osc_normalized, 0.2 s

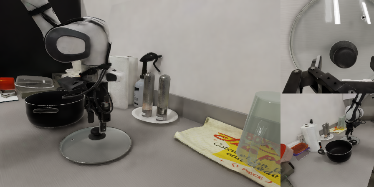R 550 -135 61, -1 1 -100, 10 100 1, 83. Camera 264 -620 329, 68 68 -25, 72 -70 5

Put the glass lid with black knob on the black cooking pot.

[-0.003, -0.001, -0.028, 0.000, 0.000, 0.000, -0.99]
